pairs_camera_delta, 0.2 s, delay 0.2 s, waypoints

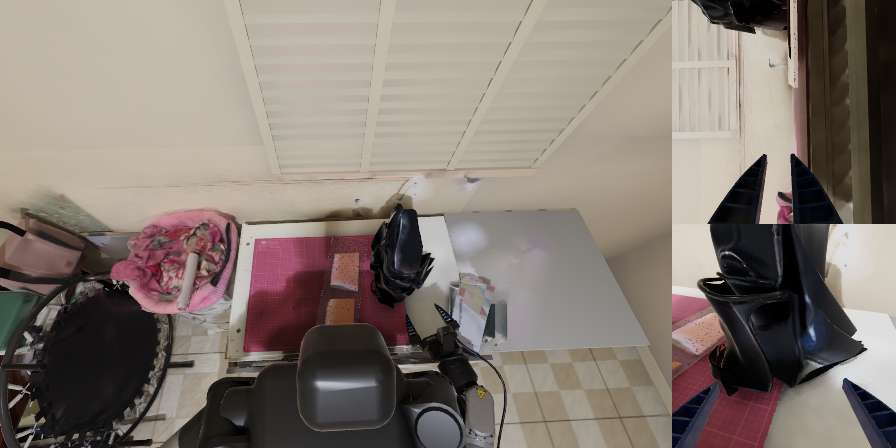R 292 301 978, -31 -67 68, 95 -29 14, 102. L -161 471 982, 39 -80 46, -1 49 87, 20. Camera 1115, 1 -49 -87

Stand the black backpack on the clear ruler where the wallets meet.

R: position x=+41 y=-43 z=-56 rotation rx=+14.3 ry=-11.5 rz=+3.0 | L: position x=+20 y=-41 z=-11 rotation rx=-1.6 ry=+5.7 rz=+9.9 grip=-20
